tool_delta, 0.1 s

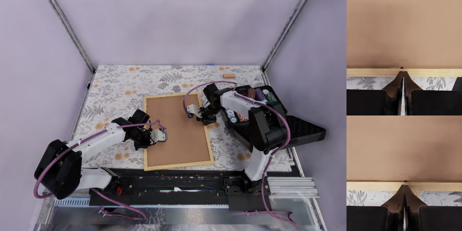R 153 819 430, -40 91 -5, -9 2 100, 1. L -146 815 305, 39 92 3, 10 -1 -100, 1. Camera 854, -1 86 51, 100 2 0

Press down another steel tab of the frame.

R499502507499500502501 L497500508499500502499
